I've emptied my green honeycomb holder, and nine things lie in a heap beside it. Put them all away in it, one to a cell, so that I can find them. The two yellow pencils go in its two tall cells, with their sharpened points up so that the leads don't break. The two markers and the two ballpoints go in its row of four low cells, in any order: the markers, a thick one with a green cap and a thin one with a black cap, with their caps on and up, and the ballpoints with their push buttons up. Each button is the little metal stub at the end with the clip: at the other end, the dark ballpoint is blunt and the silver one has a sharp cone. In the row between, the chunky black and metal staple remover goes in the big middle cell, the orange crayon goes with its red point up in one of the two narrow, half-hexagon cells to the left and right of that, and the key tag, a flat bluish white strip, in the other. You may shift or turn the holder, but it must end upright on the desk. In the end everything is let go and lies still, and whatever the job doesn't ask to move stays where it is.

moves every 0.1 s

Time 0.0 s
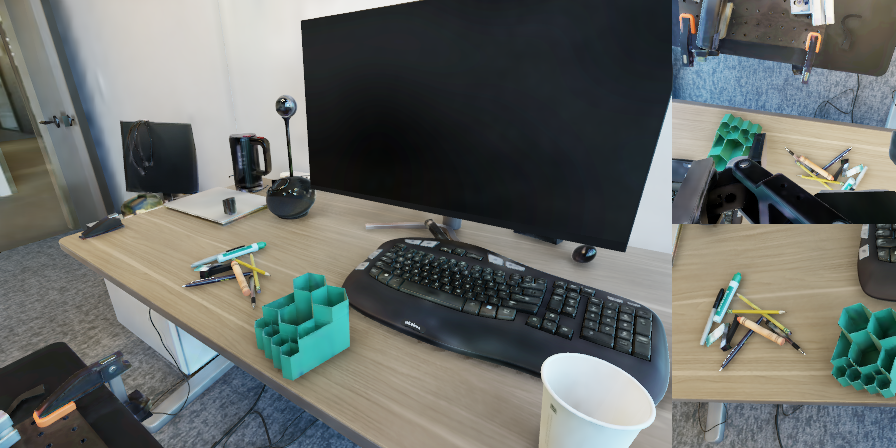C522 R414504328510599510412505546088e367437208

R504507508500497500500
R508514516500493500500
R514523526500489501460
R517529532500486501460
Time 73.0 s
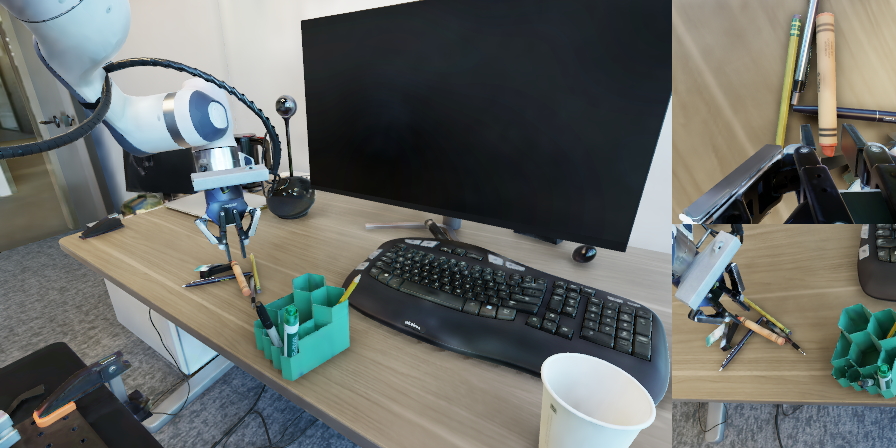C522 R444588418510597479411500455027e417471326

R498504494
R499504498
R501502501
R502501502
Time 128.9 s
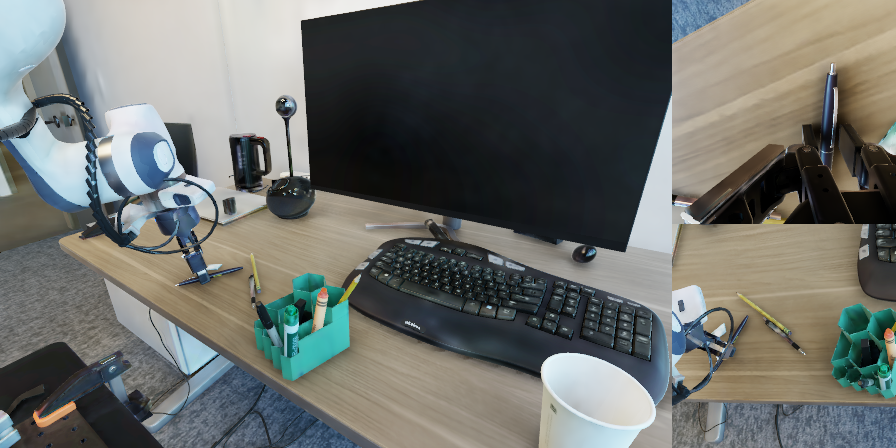C522 R427597413515598509451500587024e407456321

R500500502
hold
hold
hold
hold
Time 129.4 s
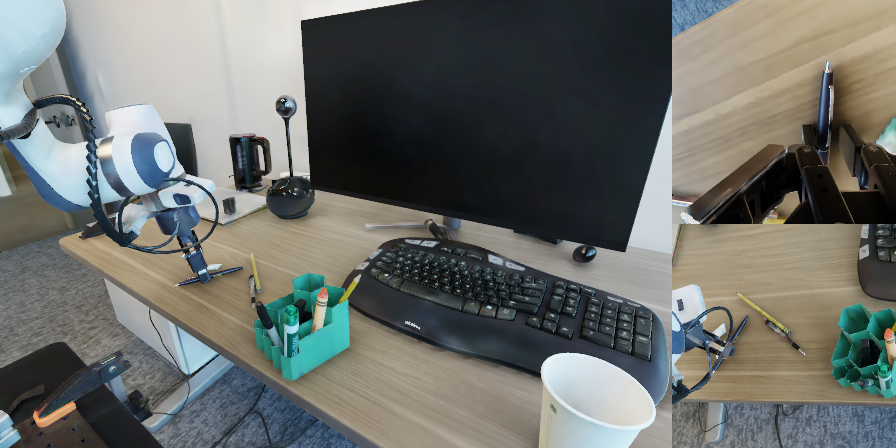C522 R427597413516598509451500587024e407457321

R500500499499500500476
R500500499499500500476
R500500499499500501479
R499500498499500501489
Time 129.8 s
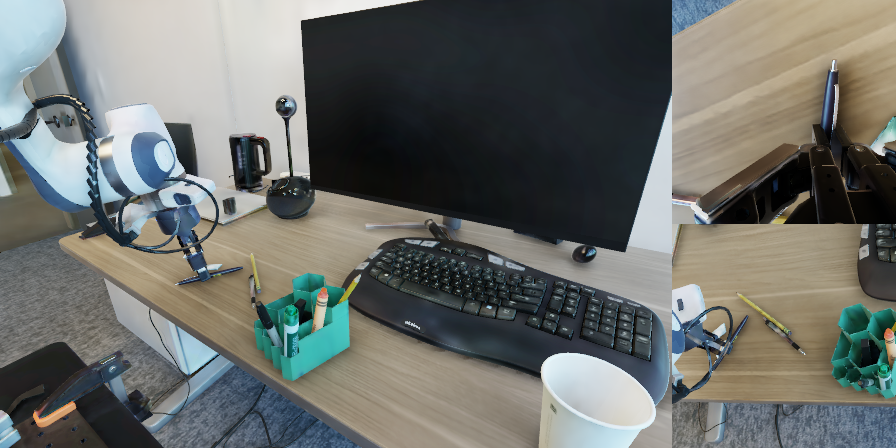C522 R427597413516598509451500587009e407457321

R499500498499500501491
R499500498499500501491
R499500498499500501491
hold
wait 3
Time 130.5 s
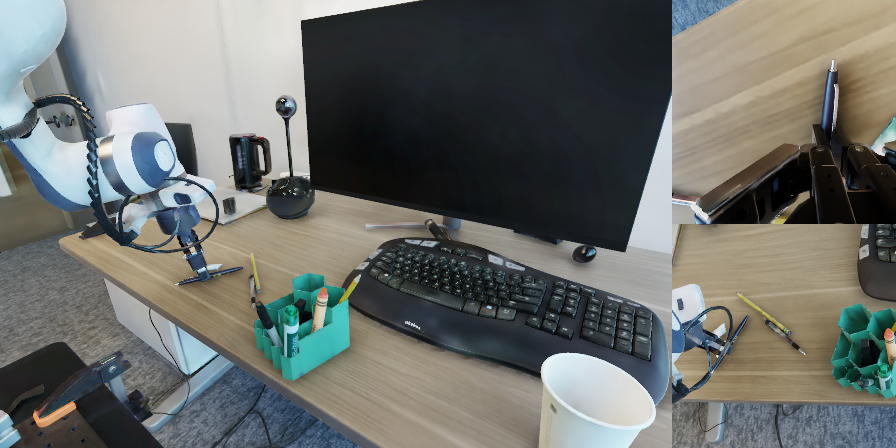C522 R427597413516598509451500587009e407457321

hold
hold
hold
hold
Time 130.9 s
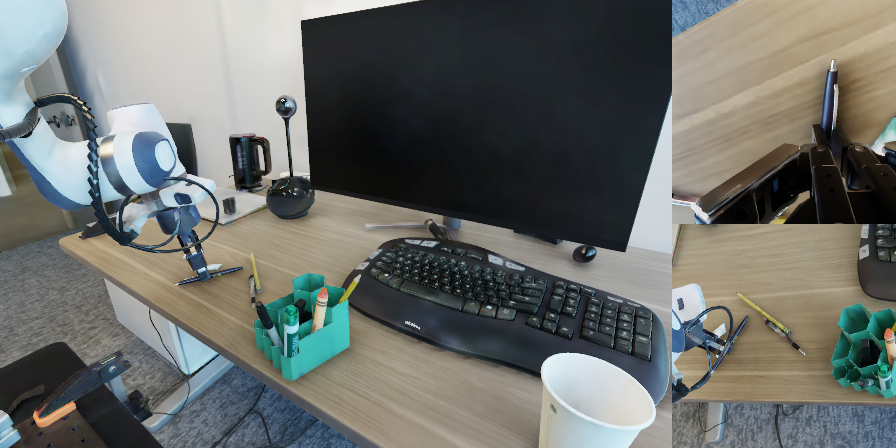C522 R427597413515598508451500587009e408457321

hold
R499494499
R499488499
R501477497499498500491
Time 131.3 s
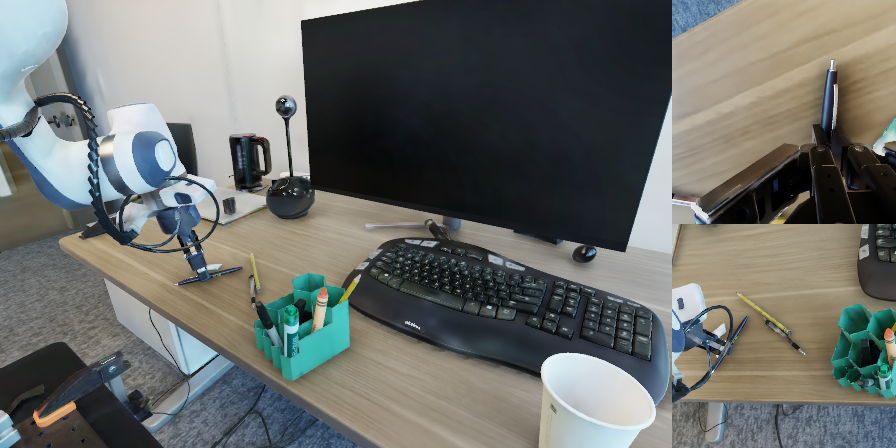C522 R427597413515599508451501587009e408456321

R503467495497497501491
R508459489493494502491
R513456484490491503491
R518456479486487504491
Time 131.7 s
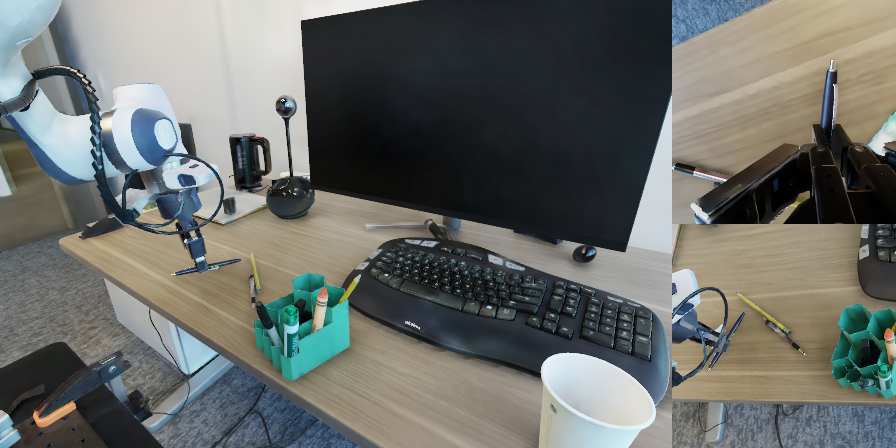C522 R429589410512599500445507583009e410452317

R520459476484485505491
R521462475482484505491
R521464475482483506491
R521466476481483506491
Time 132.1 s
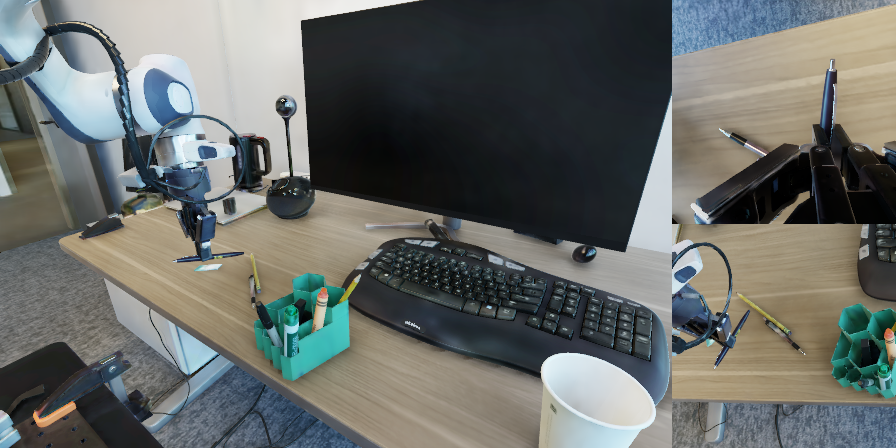C522 R435579401508598481431519570009e414449314

R521467477481483506491
R522468477482483505491
R523470478482483505491
R525474478482483505491
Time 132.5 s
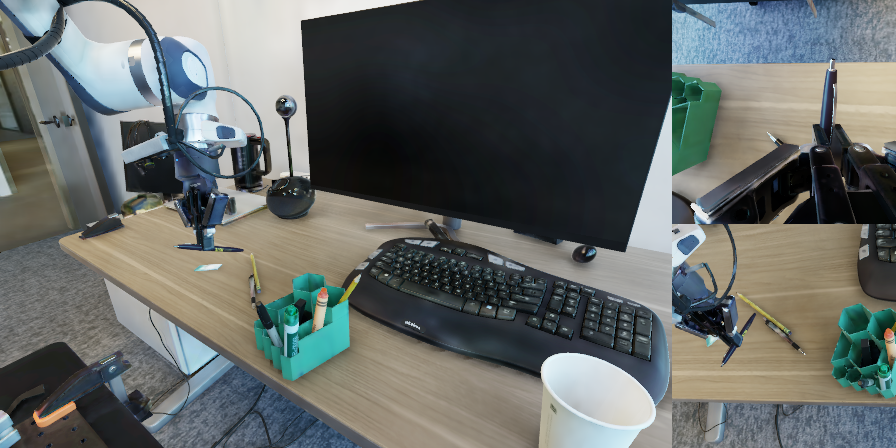C522 R440569391505592462418526552009e416449313

R528478478481483504491
R531484478481483503491
R535487477481482502491
R537489477481482502491
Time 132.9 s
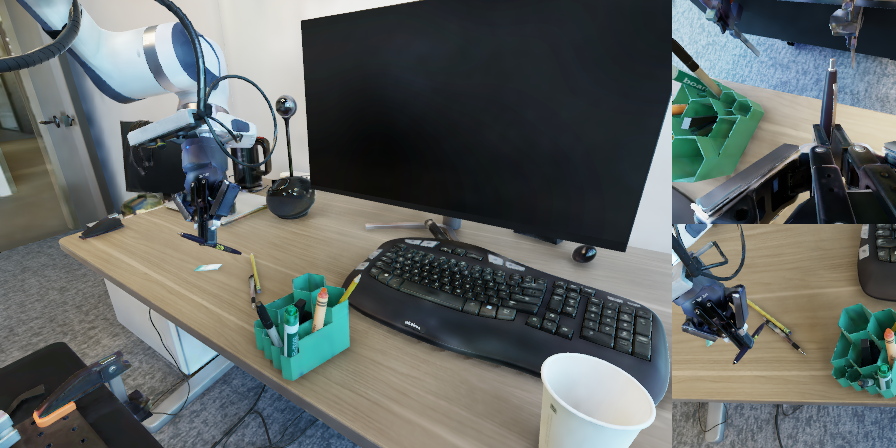C522 R446562381506583445409527531009e418452315

R538489477481482502491
R539488477481482501491
R539487477481482501491
R539487476481481501491
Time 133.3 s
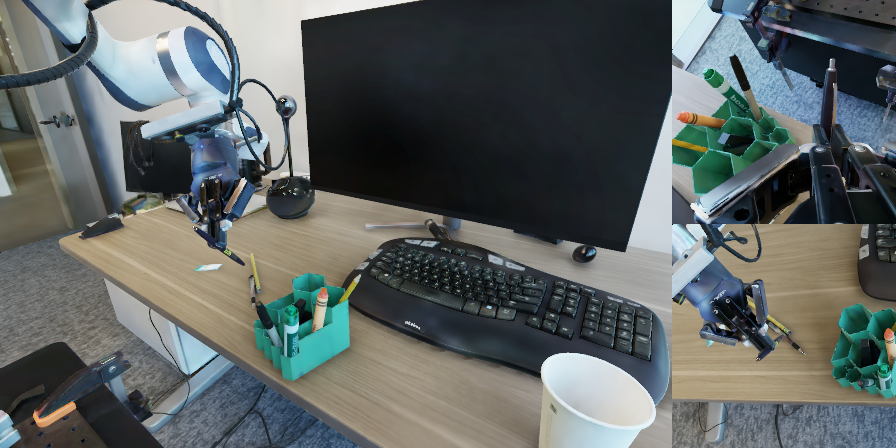C522 R454558371512571430403524508009e419455317

R539487476481481501491
R539490475481481501491
R539492475481481500491
R538496476482481500491
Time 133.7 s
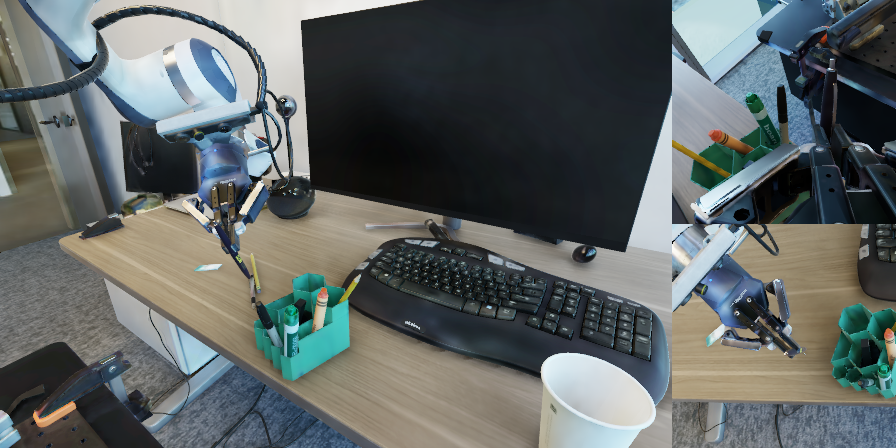C522 R462556362521557420402517487009e420458318

R535499478483482500491
R529501482487485499491
R525503486489486498491
R522503490491488497491
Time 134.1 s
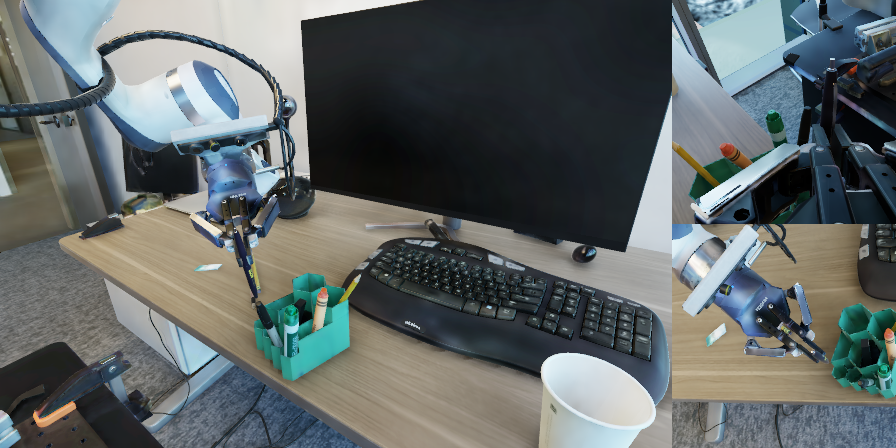C522 R468557355529546416404509472009e420460319

R520503492492489496491
R518502494493490496491
R516501497495491496491
R515502500496492496491
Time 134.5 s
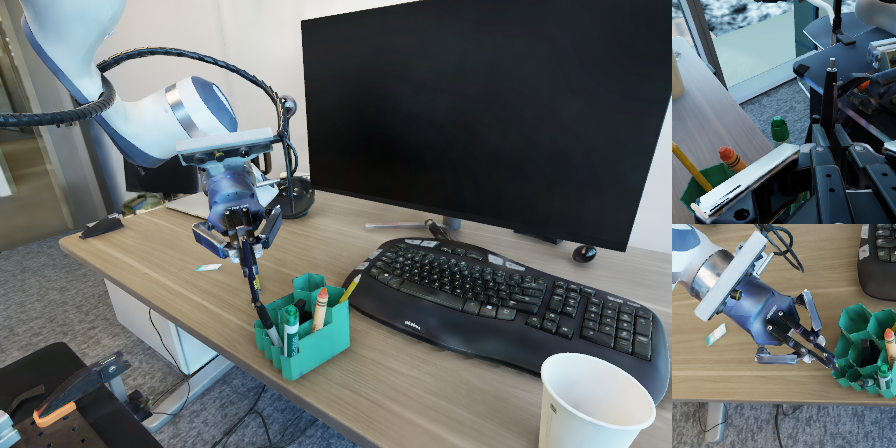C522 R470559352533541415406505466009e420461320

R514503502497493495491
R514504502497493495491
R513505502497493495491
R513503503498494495491
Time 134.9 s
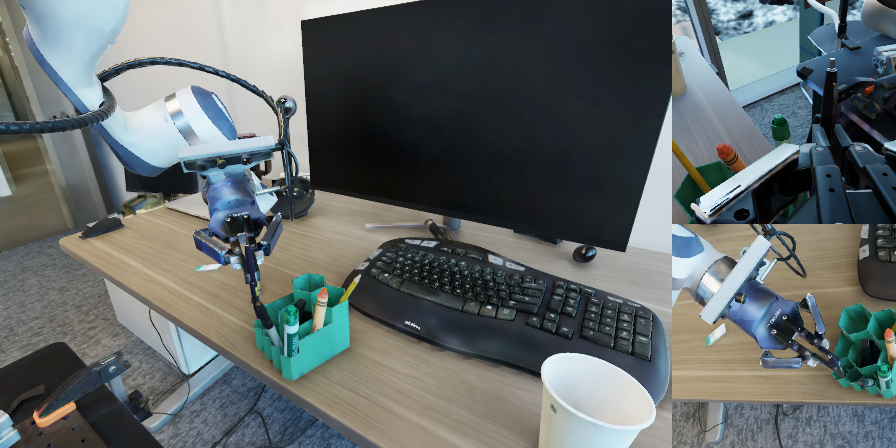C522 R471561352535538414407503463009e420462321

R512501504499494495491
R512498505500495494491
R512497506501495494491
R512497506501496494491
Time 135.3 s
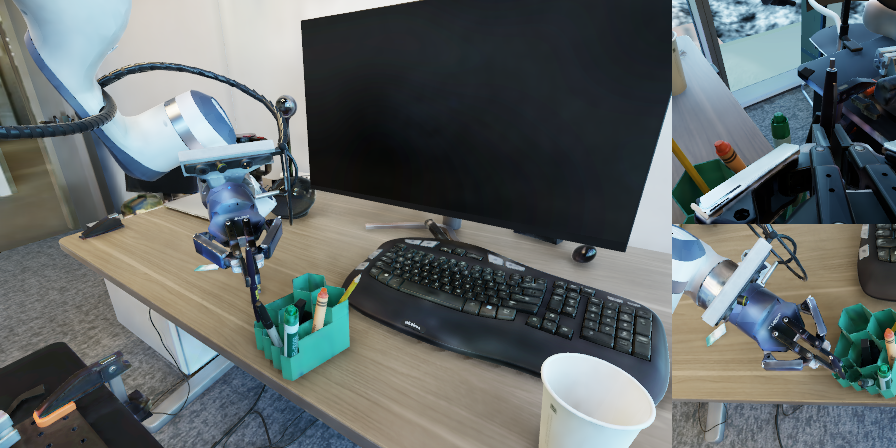C522 R471562351536537414408502462009e420463321

R512497506501496494491
R510498505501496495491
R506500505502497497491
R503502504502499498491
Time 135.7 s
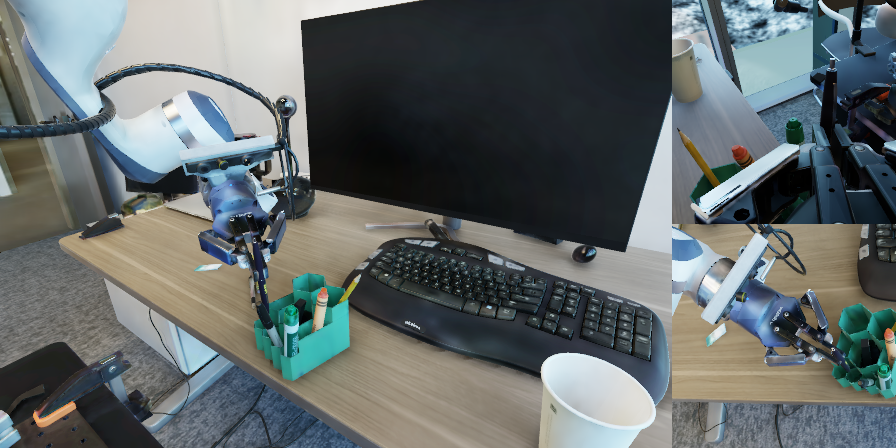C522 R473560353540535416409506459009e419463322

R502503501
R501502500
R501502499
hold
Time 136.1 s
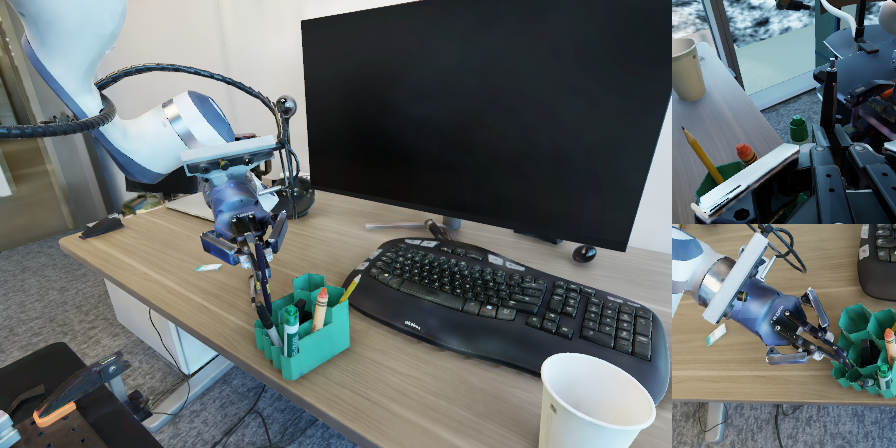C522 R474561353541536416409507459009e418463322

R499501499
R499501499
R499504499
R498506499
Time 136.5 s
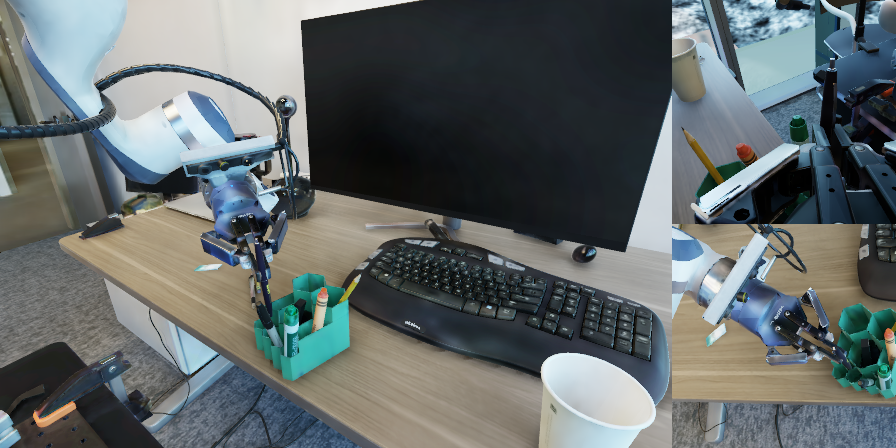C522 R474561353541536416409507459009e418463322

R499510500
R499513500
R500516501
R500516501
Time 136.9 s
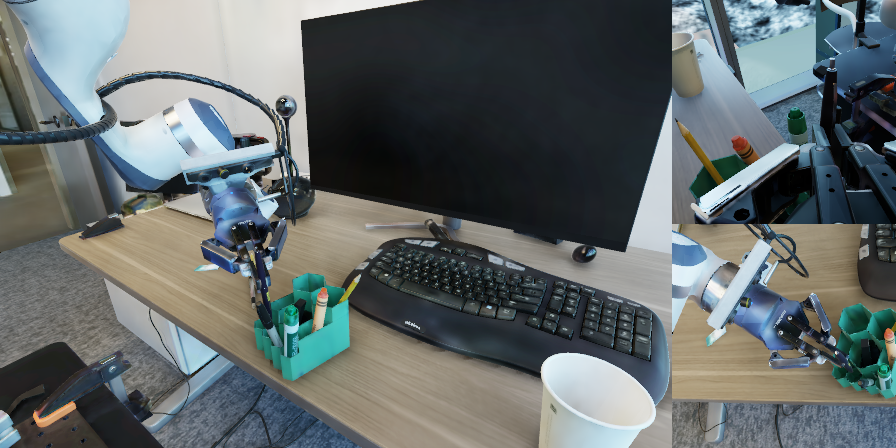C522 R474564353541536416409507459009e419464323

R501517502
R502516504
R502518505
R502519506
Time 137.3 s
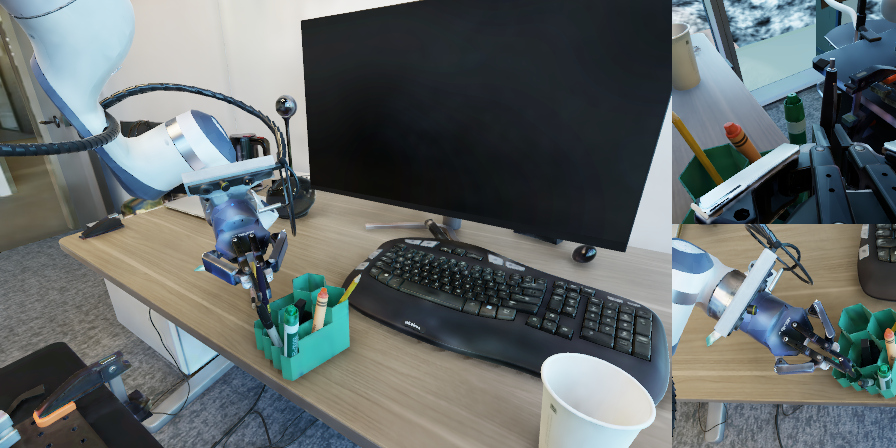C522 R474569352541536416409507458009e419467324

R502515506
R502514507
R502513507
R502513507
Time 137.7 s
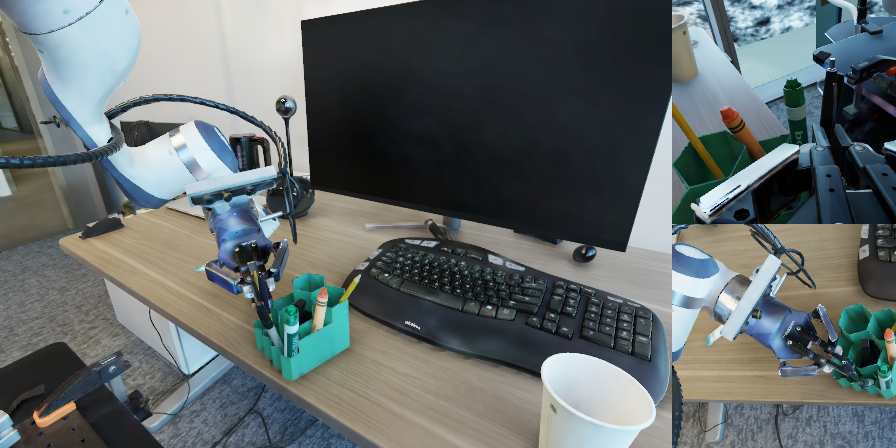C522 R474573353541536416409507458009e419470325

R502510507
R501510506
R501510506
R501510506
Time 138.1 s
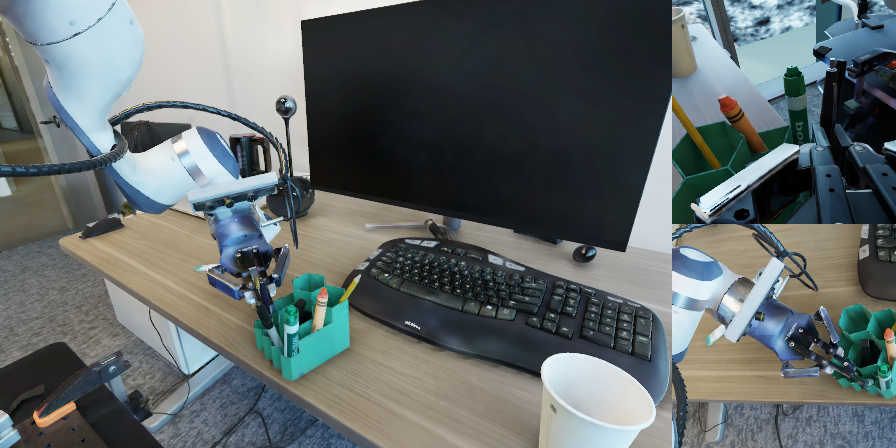C522 R474575353541536416409507458009e420472325

R500508505
R499505503
R499503503500501500514
R500502503500501500508
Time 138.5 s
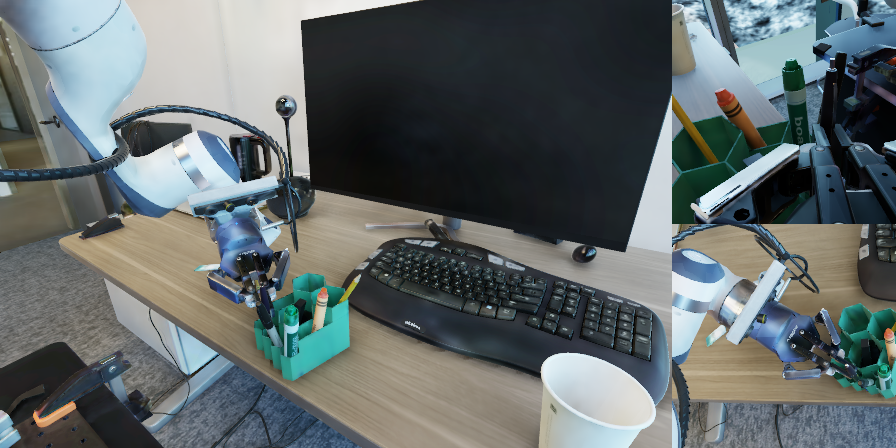C522 R474576353541536416409507458014e420473326

R500501503500501500508
R500501503
R500501503
R500501503
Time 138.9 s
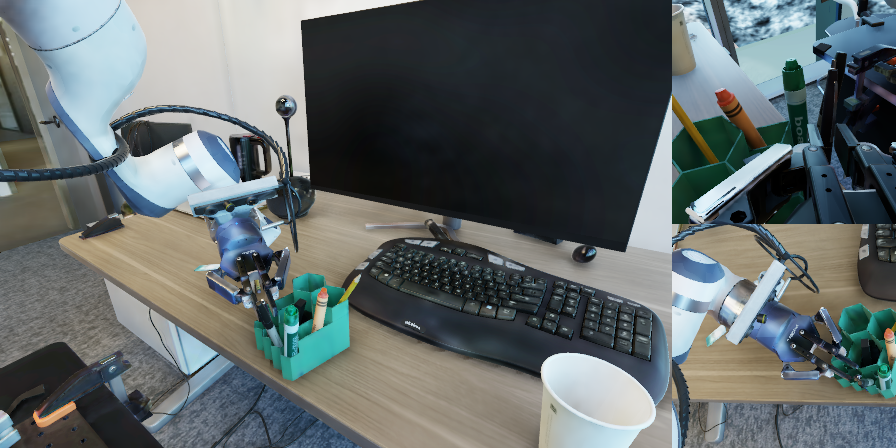C522 R474576353541536416409507459017e420473326

R500501503
R499501503
R499501501
hold
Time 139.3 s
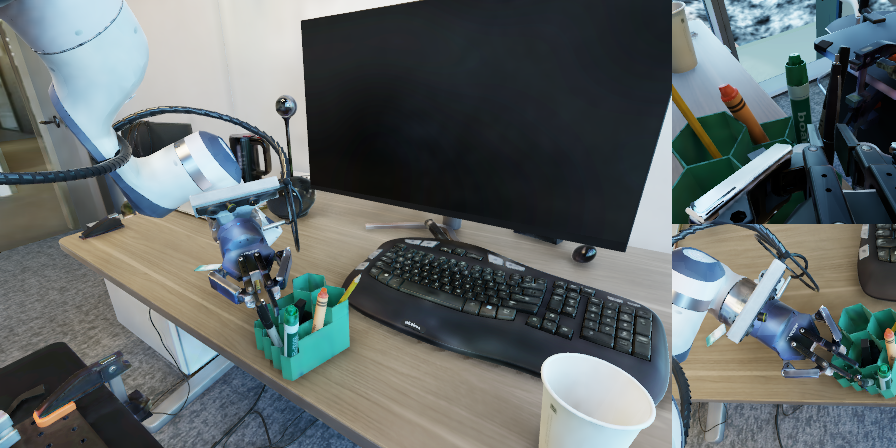C522 R474577354541536416409508459017e420474326

R498499499
R498498499
R498497499
R497497499
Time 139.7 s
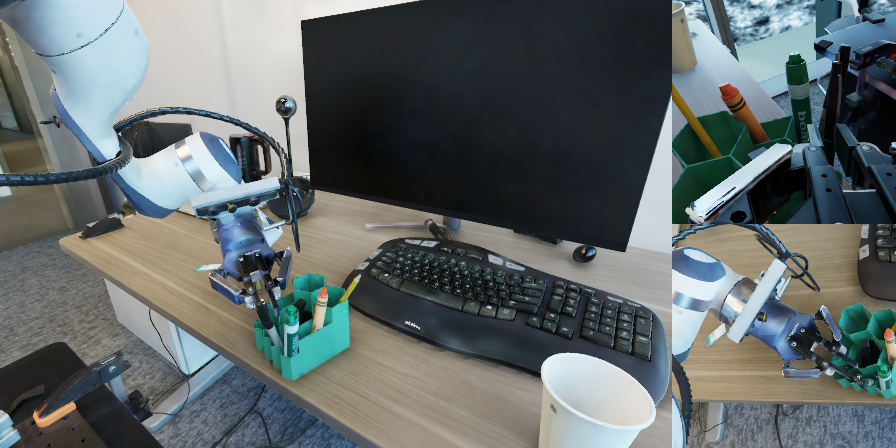C522 R474577354541536416409508459017e420474326

R498498499
R498499499
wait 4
R498496505
R496493510
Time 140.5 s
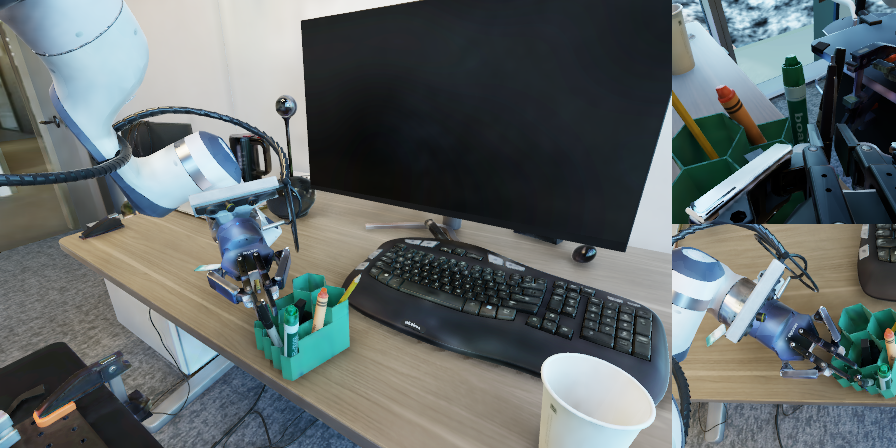C522 R473576354540536416409507460017e419474326

R491488519
R488484527501499501500
R486481536505500503500
R485478542509500505500
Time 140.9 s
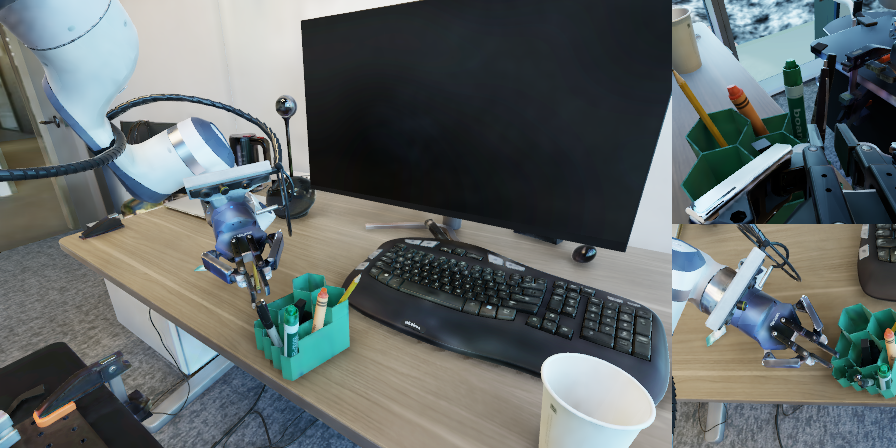C522 R470572360541537416409508459017e417475327

R486482546514501507500
R487486547517502509500
R490490539515502508500
R491497541517501509500
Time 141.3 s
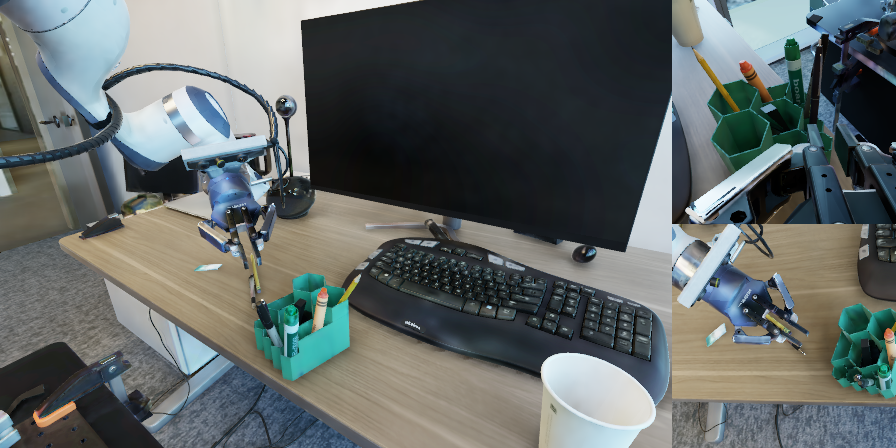C522 R465567374537551422408507461017e416474327

R491505544519501509500
R492509543519501509500
R492510545519501509500
R491512548520501509500
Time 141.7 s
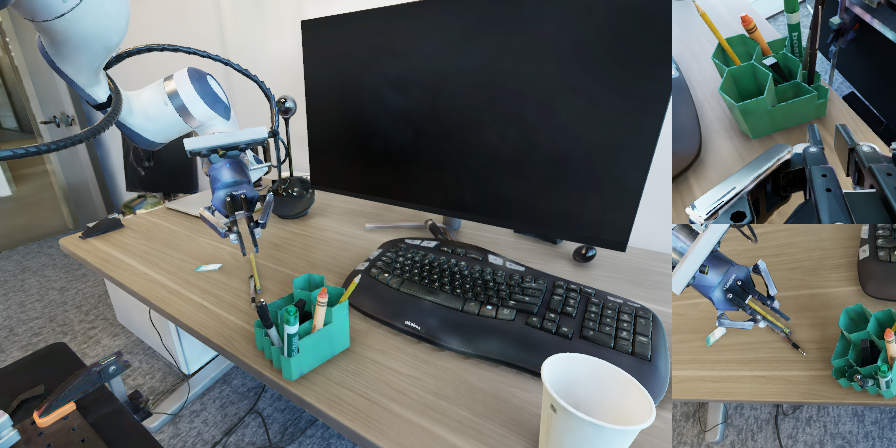C522 R461568386531566432407506463017e416474327

R491513547519501509500
R491516549520501509500
R491518550520502510500
R492519548519502509500
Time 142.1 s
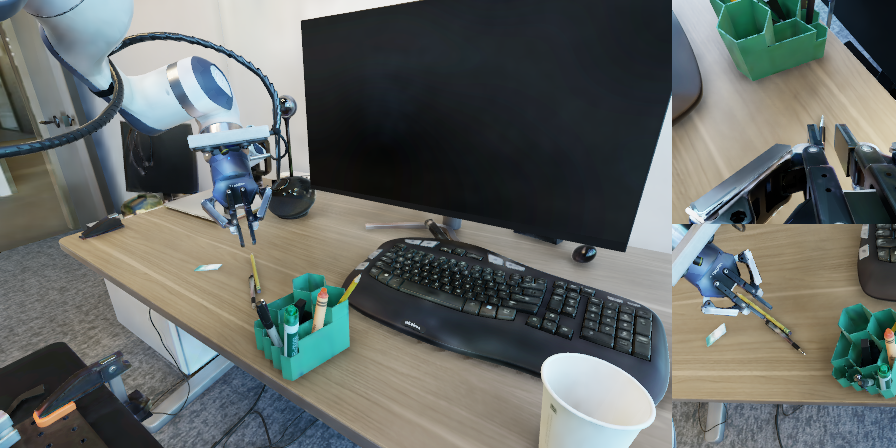C522 R457571398525579444406505465017e418475327

R492522548520502509509
R492525549520502509509
R492525546519502509506
R492527545520503509500
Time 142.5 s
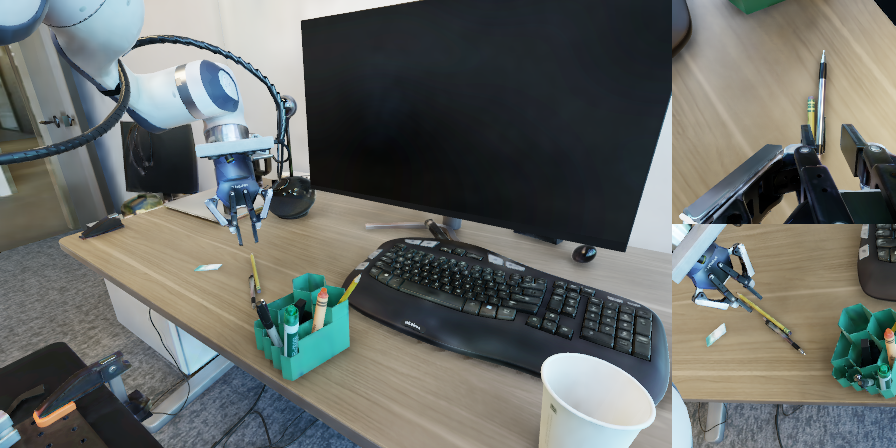C522 R454577411517589459406502466026e420478327

R493528543519503508500
R494527538517503507500
R495526530515503506494
R496525523512502505494
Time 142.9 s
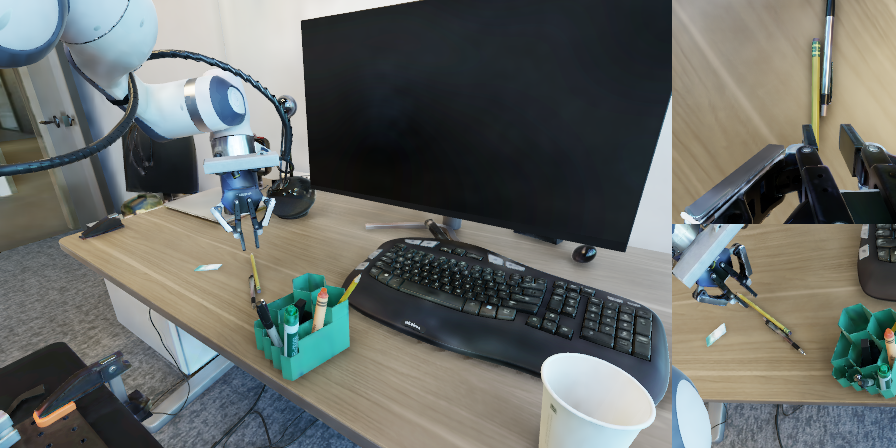C522 R452583419511595471405501467024e422481327

R497522517510502504500
R498519513509502504500
R497515510507502503500
R497512507506502503500
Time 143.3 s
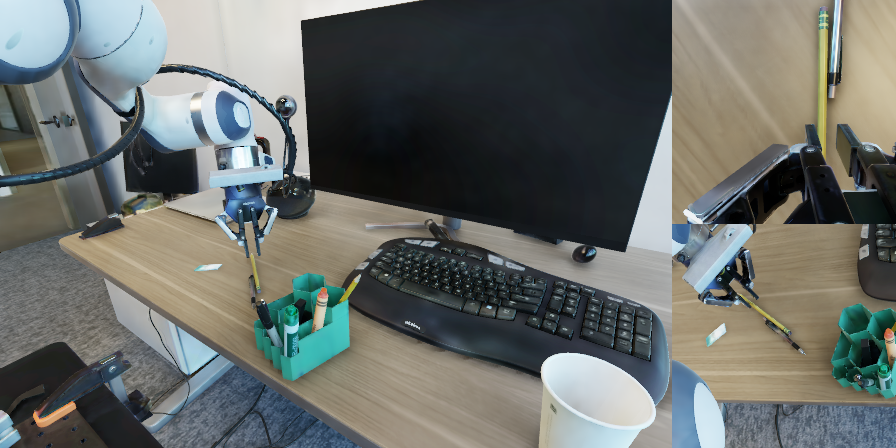C522 R452590423508597477405500468020e424483328

R497511505506502503500
R497511504506502502500
R498511503505502502500
R498510502505502502500
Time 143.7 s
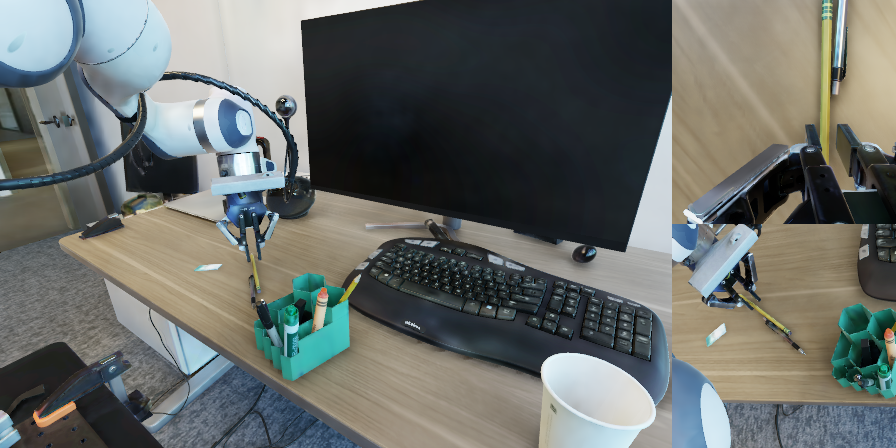C522 R452593423507598480405500468020e424484327

R497507502504502502500
R497504503504502502500
R497502503503502501500
R497501503503501501500
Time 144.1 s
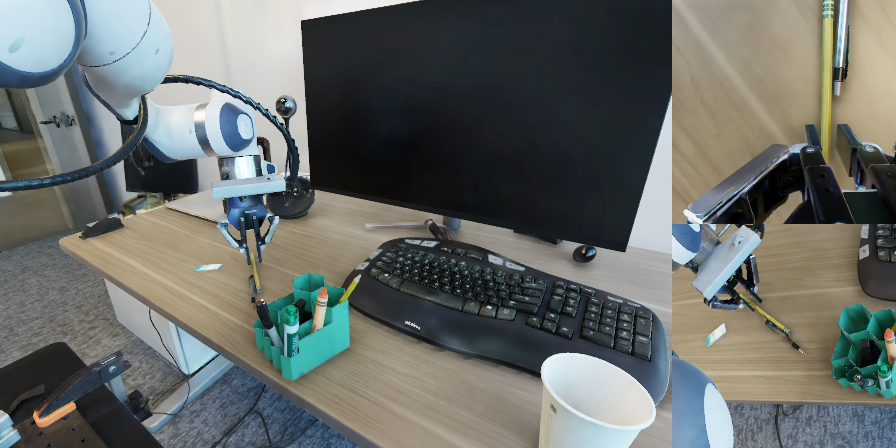C522 R452594423506598481405500469020e425484327

R497501503503501501500
R498501503503501501500
R499501502
R500500500
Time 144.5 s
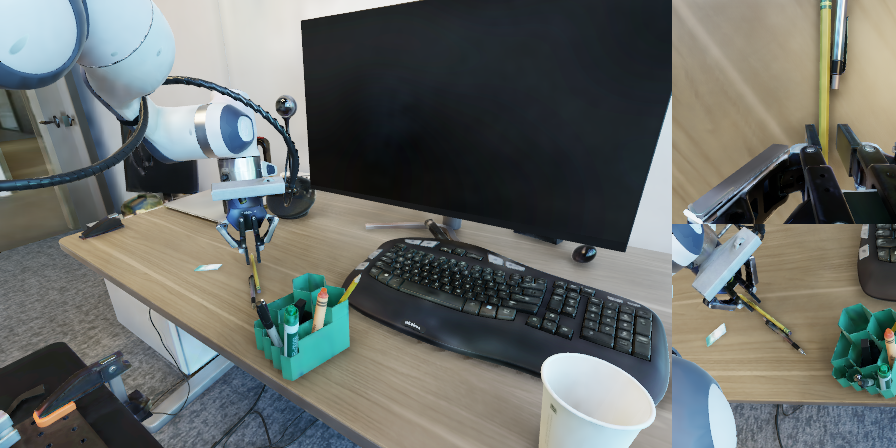C522 R451595424505598483405499469020e426484327

hold
R501498499
R501497499
R501496498
R502496498
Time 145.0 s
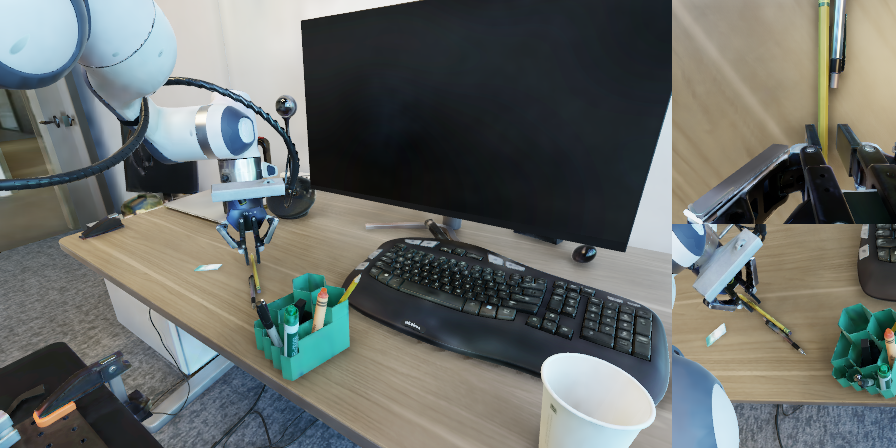C522 R451595424504599483405499470020e426483327

R502497498
R501498499
hold
hold
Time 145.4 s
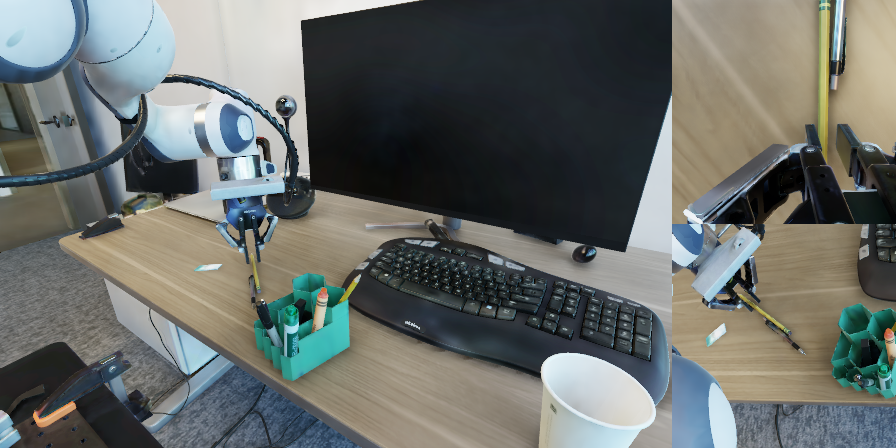C522 R451594424505598483405500469020e426482326

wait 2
R501502500
R501504500
R501506500
R501507500
R501507501
R502508502
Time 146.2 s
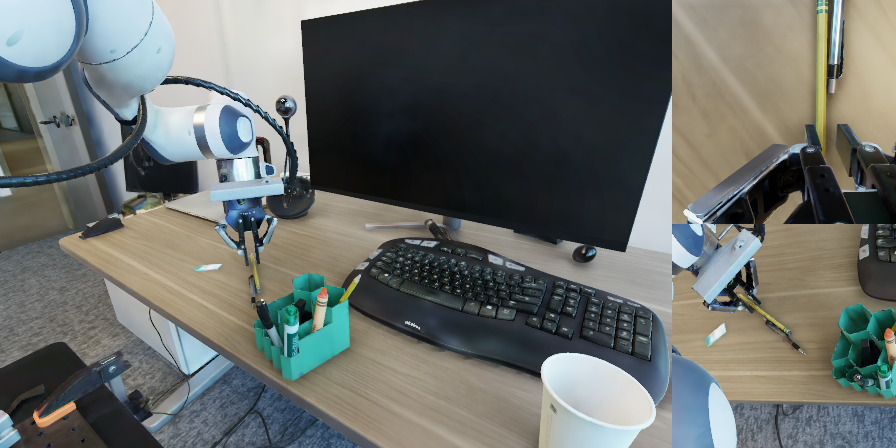C522 R451595423505598483405499469020e426482326

R502508502
R502509503
R502509503
R503510504
R503509504
R503509503
R503509504
R502508504
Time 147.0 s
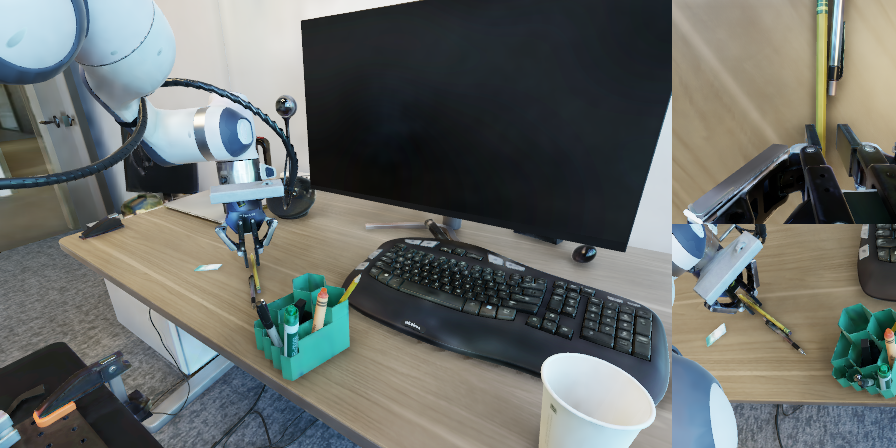C522 R451596423505598483405499469020e426483326

R502507504
R502505504
R502502504
R501501504
